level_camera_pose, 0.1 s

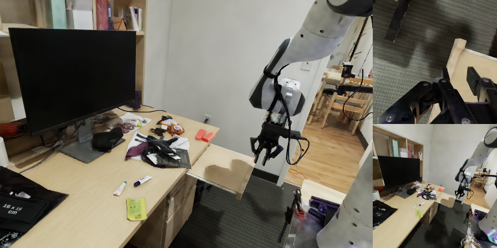R 369 507 797, -15 97 -17, -98 -11 17, 30. Camera 597, 5 42 91, 99 -12 0
R592627449485597483402489517030

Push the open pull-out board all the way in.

R597639453487597481405493532026
